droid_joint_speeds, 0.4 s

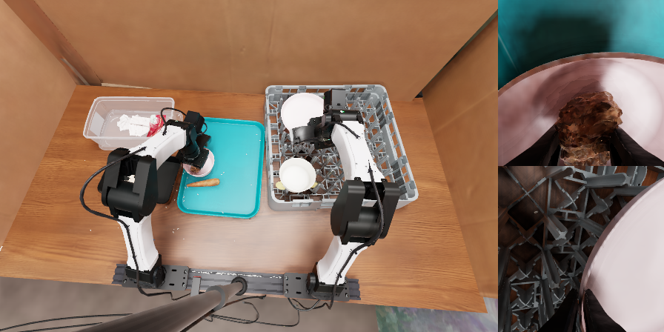R joints -1 115 97 -52 -5 -103, 476 -240 139, 37 8 -93, 90 23 38, 4. L joints -10 123 87 -52 0 6, 397 177 29, 2 -2 -100, -29 -96 1, 35. Camera 35 -36 872, 40 2 -92, 6 -100 1

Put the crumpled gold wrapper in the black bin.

[0.00, -0.01, -0.01, 0.02, 0.00, 0.00, 1.00, 0.00, -0.06, 0.12, -0.17, 0.00, -0.01, 0.82]
